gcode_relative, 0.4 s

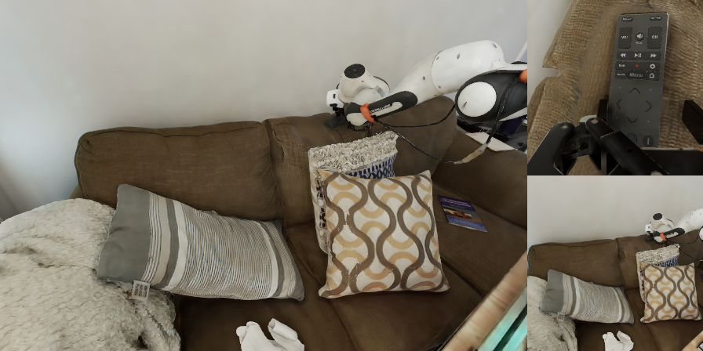R 875 -238 531, 39 -51 -77, -92 -17 -35, 72. Camera 144 674 947, 69 -45 -57, -51 -86 5

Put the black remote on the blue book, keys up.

G91 G1 X2.4 Y3.5 Z8.6 A0.2 B-1.7 C-3.9 S33.2
